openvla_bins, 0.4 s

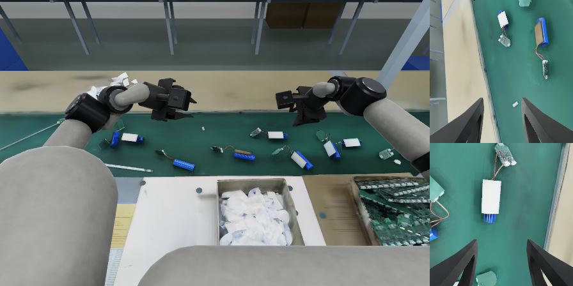R 254 -82 676, -22 38 90, -8 -93 37, 48. L -66 -93 573, 73 15 66, -21 98 2, 36. Base. Camera 529, 0 -70 -71

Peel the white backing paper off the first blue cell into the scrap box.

112 135 139 109 147 134 142 152 106 132 91 141 126 102 128 128 128
